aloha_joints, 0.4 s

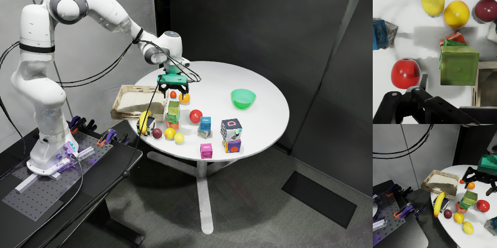R joints -9 20 -26 -122 14 139 -63, 472 -329 195, 1 0 -100, -34 94 0, 88. Camera -551 -917 1039, 68 34 -65, 46 -89 1
[-0.161, 0.347, -0.454, -2.126, 0.240, 2.434, -1.106, 1.00]

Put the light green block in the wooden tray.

[-0.195, 0.443, -0.410, -2.138, 0.307, 2.531, -1.154, 1.00]
